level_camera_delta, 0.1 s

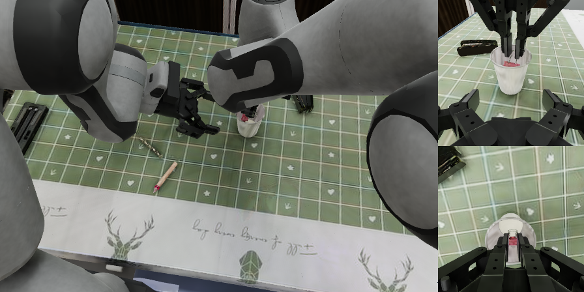R 74 711 472, -1 100 1, -30 0 -95, 11. L -10 739 475, 87 50 2, 2 0 -100, 85. Camera 812, 0 89 46, 100 0 0

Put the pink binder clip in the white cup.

R501513504500501499489 L500500500500500500501
